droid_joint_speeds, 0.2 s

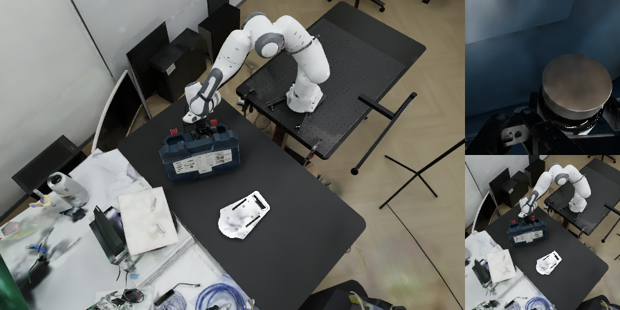R joints -39 41 9 -112 46 140 -118, 545 -210 95, 26 49 -83, -74 66 15, 62. Camera 1028 431 1520, -33 -31 -89, -68 73 0

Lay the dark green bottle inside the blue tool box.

[-0.11, 0.31, 0.12, 0.19, 0.09, 0.14, -0.43, 0.73]
